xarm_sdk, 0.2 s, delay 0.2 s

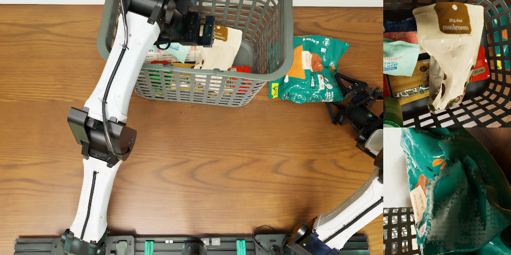R 428 -405 59, 85 46 -26, -23 -12 -97, 107. L 485 9 225, 27 -41 -87, -26 -90 34, 107. Camera 19 32 902, 33 -3 -94, -1 -100 3
right.set_servo_cartesian([428.2, -404.9, 59.4, -104.8, 0.2, -61.7])
right.set_gripper_position(841)
left.set_servo_cartesian([485.0, 9.1, 225.2, 158.4, -20.4, -8.3])
left.set_gripper_position(845)

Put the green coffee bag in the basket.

right.set_servo_cartesian([436.9, -404.2, 54.3, -105.6, 1.4, -63.0])
right.set_gripper_position(756)
left.set_servo_cartesian([435.0, 100.3, 338.9, 173.9, -34.6, -9.1])
left.set_gripper_position(850)
